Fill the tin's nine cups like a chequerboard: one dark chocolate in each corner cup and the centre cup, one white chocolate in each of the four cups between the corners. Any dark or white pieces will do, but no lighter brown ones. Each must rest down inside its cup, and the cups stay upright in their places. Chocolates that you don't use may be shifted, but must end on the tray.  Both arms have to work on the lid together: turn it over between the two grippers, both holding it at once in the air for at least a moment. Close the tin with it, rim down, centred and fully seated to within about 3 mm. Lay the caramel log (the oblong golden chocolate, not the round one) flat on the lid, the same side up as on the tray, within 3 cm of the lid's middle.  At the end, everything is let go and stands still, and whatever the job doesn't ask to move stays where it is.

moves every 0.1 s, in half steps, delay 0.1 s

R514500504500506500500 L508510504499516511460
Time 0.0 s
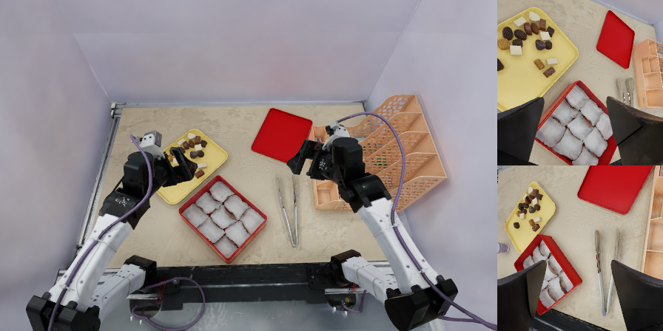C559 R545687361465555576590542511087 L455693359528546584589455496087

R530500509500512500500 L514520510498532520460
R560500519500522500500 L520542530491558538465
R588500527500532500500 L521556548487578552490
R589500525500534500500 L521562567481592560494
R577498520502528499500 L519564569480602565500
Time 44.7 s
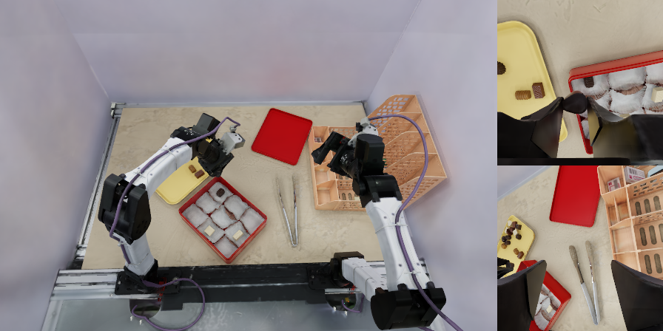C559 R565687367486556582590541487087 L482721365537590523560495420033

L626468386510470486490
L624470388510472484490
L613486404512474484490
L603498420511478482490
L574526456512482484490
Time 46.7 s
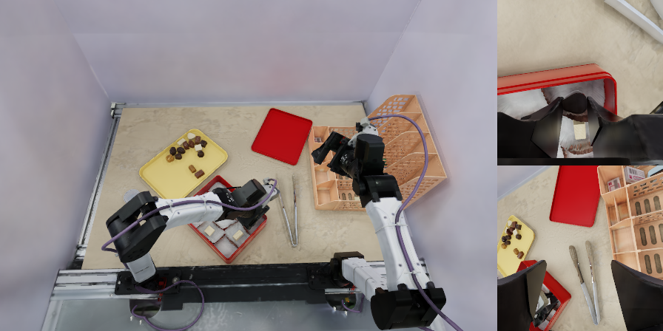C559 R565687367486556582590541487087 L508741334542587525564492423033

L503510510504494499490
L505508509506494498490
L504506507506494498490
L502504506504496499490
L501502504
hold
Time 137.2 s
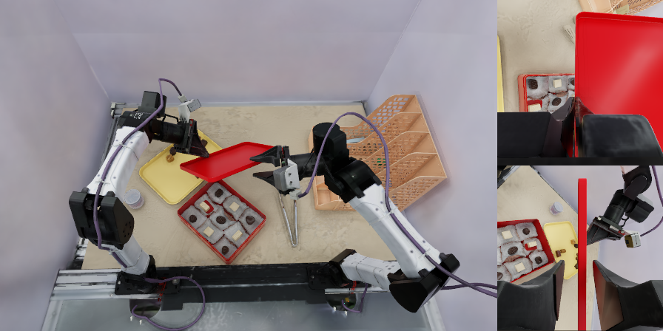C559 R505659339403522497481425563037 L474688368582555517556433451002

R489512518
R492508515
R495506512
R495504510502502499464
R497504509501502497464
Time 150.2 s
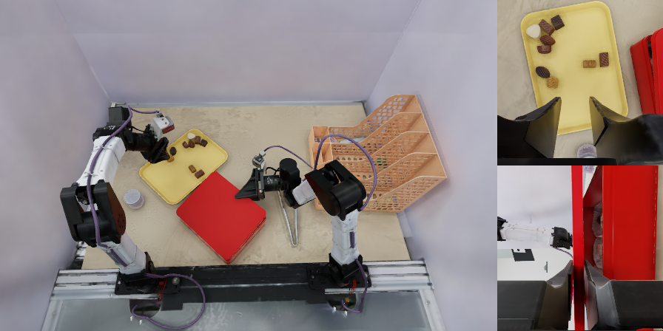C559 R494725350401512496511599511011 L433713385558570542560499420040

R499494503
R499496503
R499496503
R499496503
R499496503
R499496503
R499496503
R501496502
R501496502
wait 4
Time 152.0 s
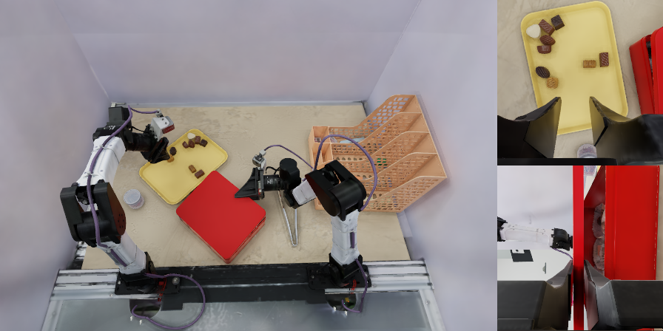C559 R494725351401511499511598514022 L433713385558570542560499420040

R503500495
R506500498
R506500500
R513500507496496499506
R519498513496496499506
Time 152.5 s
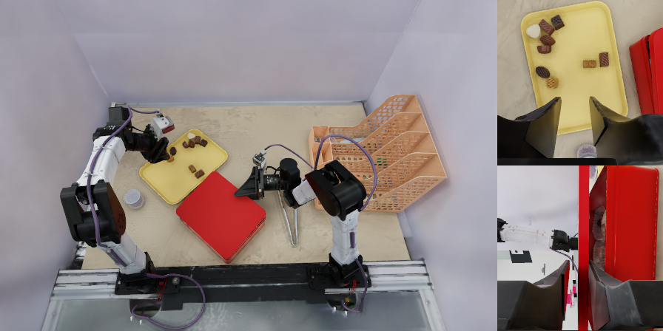C559 R494724352401511499510598514025 L433713385558570542560499420040

R526500517496494499511 L498502507494474500494
R531504518493492498507 L494506514488450502494
R533508519493492498505 L503512516478420503500
R536512520491490497500 L513516508473400502500
R537502518488492495500 L521516500470386503500
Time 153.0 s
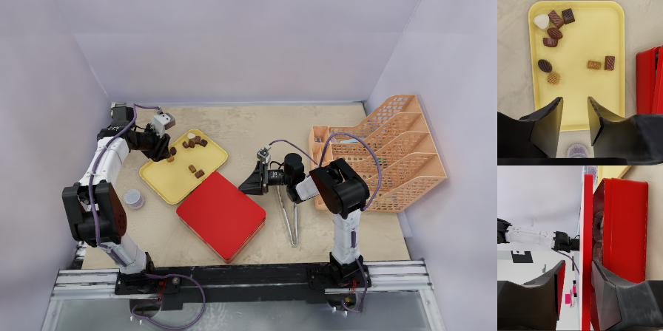C559 R498723357400510500510598515035 L434716387544576548578494438035

R538494513486490494500 L518514497470378503500
R542474506486492494500 L513518494468372506500
R542454502489492493500 L510520493468370506500
R548454500505500488500 L508524491467370508500
R550464499516506483500 L509530489463372509500
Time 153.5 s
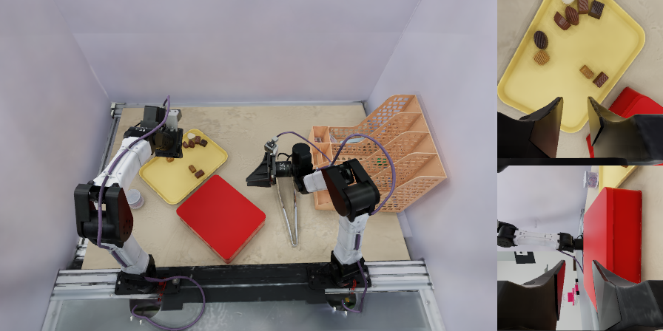C559 R505715363401512501512598516035 L443718387509586550599489500035

R565470499532514473500 L507534487463380509500
R578474503542524466500 L505532490468388510500
R589464510549530464500 L507536496478418509500
R592458513553532463500 L511540501488444508500
R579470511542528468500 L510554497494470508500
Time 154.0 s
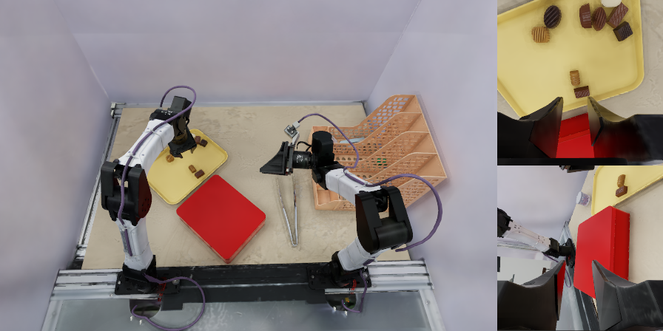C559 R519698365405520523529583547035 L449724390485593533584495553035

R564482511533524473500 L508564500498484507500
R547496509519518480500 L501562496499492509500
R536502508510514484500 L493562490497494509500
R526506504503508491500 L490550488495496510500
R520508502500506494500 L490536488497496509500
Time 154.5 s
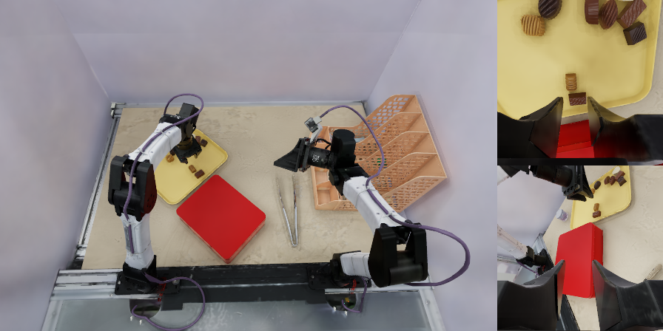C559 R528691366411523540544567560035 L450733390483594529582497558035

R511512503496502495500 L491524490499496509500
R506516500492500496500 L490520488499498509500
R504520501491500497500 L491516490499498509500
R504518501489500497500 L491514490499498509500
R504516501491500499500 L491512490497498509500
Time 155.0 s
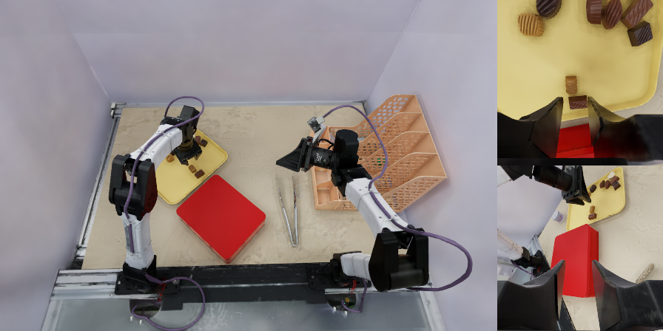C559 R529691366412523542546565561035 L450735390483594530581496558035

R504516501491500499500 L490514488497498509500
R503514501491500499500 L492512488496498508500
R503512501494498500500 L495510489497498505500
R501510502 L496506495
R500510500
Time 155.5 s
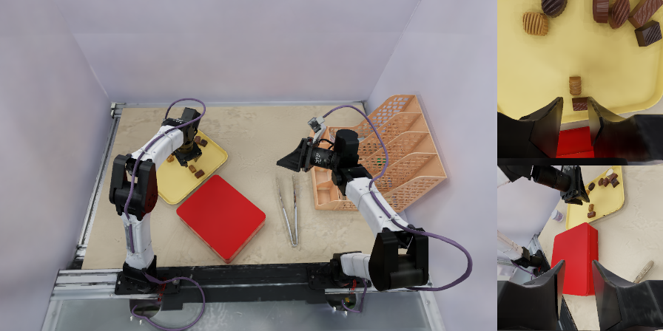C559 R530692367413525542547566559035 L449736388479594528581500558035

R497506499
R497500497
R497500497
R497500497
R497500497
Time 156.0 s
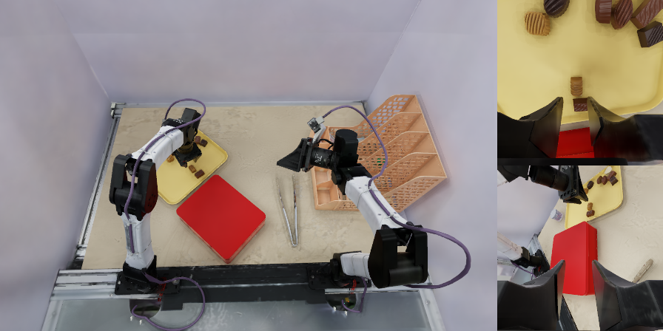C559 R530693367412525541546567558035 L449736388479594528581500559035

hold
hold
hold
L501508504
L504518507502500499500
L504526507
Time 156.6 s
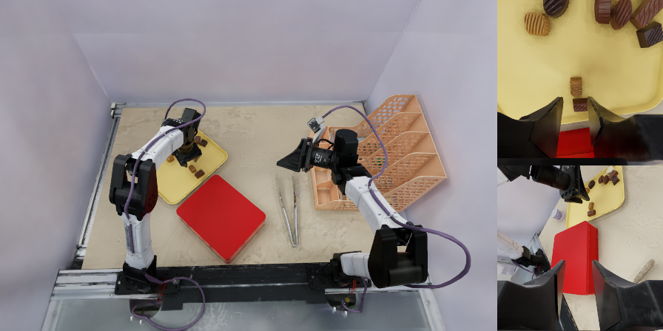C559 R529692366412525540546567558035 L449737389479593529581500559035

L503532503
L503532501
L501528504
L501526504
L501526504
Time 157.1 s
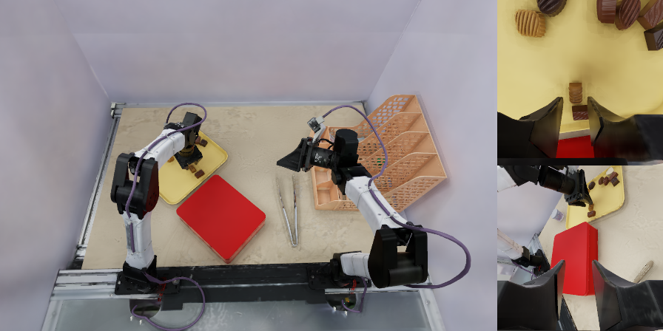C559 R529692367412525541546567559035 L449742389479594529581500559035

L500522500500500500500
L500516500
L501510502
L500506500
L500504500
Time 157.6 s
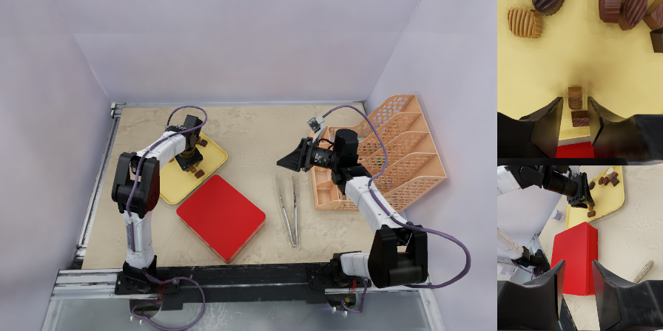C559 R529692367412525541546567559035 L449745389479593529581500559035

L499504498
hold
hold
hold
L500502500498500501473
L500502500498500501473
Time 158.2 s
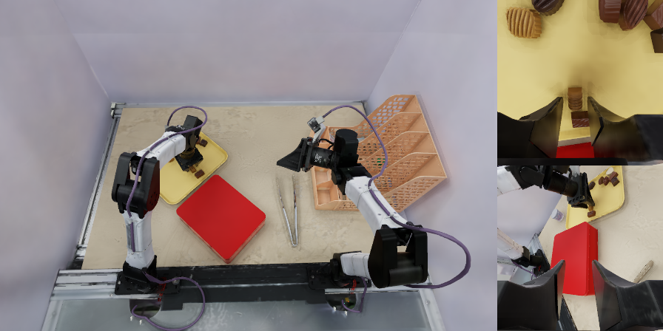C559 R529692367412525541546567559035 L449745388479593529581500559026

L500502500498500501482
L500500500498502501490
L500500500500502500490
L500500500500500500490
L502484506
L504470511504500499490
L504442513504506499490
L504418511506510498490
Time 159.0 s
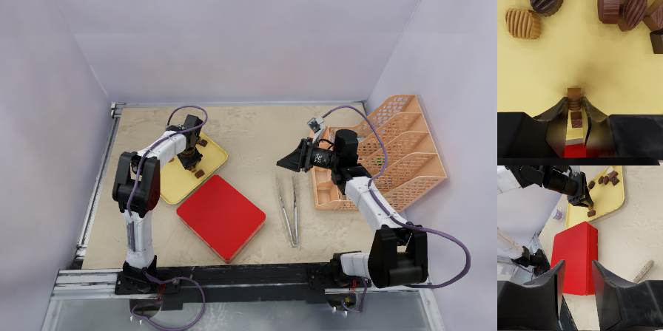C559 R529693366412525541546567559035 L450744389479594529581500559019

L510386493502524499490
L516364472500538500490
L546366431501560497490
L577372403505576494490
L599404367505584494490
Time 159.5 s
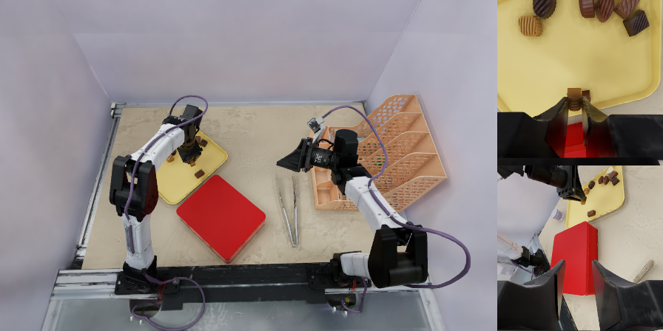C559 R529693366412525541546567559035 L454727385485593534591500541019

L609438345499586496490
L597464327492582500490
L584472325490576501490
L573472337492568502490
L566470350496560499490
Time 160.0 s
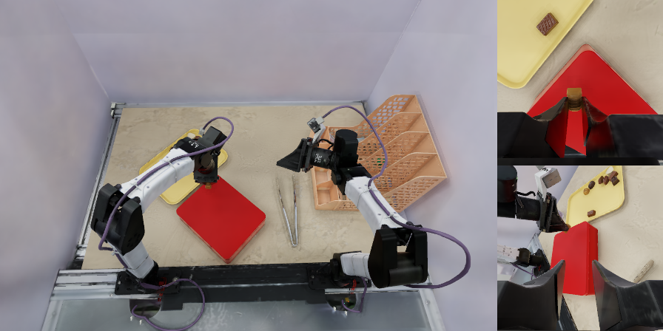C559 R529693366412525541546567559035 L474720354501594533600502492019

L564476390503552495490
L562488418505546490490
L541504456505526490490
L526514482505512488490
L514516498505504488490
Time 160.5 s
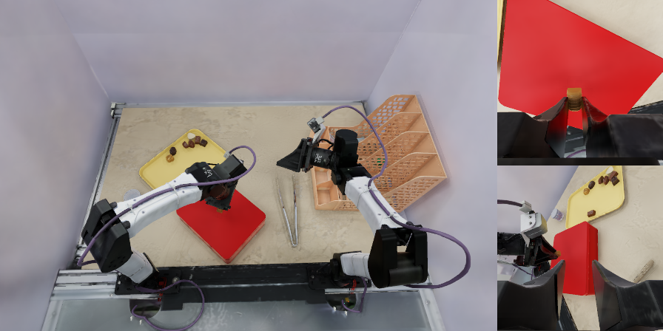C559 R529693366412525541546567559035 L484721338509594532595502468019

L509516503505502488490
L509512503505502490490
L509512503505502490490
L499508503504500492490
L490506501501498497490
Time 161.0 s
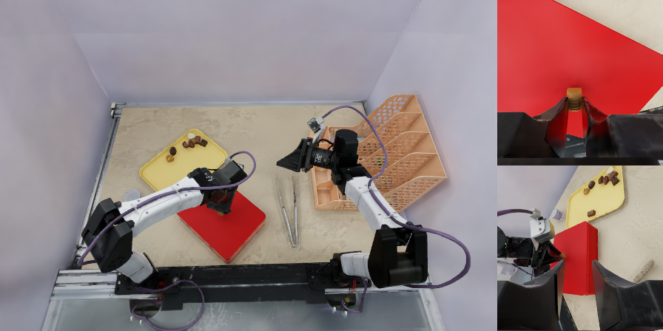C559 R529693366412525541546567559035 L483726337509594532595501468019

L490500503
L495494504
L497494503
L497494503
L497494503
L497494503
L499492503
L499490503
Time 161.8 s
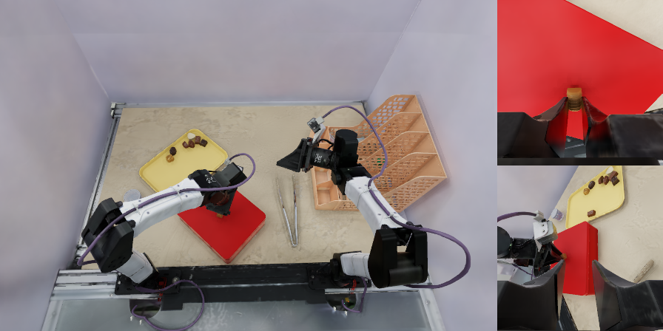C559 R529693366412525541546567559035 L483727337509595531595502468019

L499490504505500494490
L499492504
hold
hold
hold
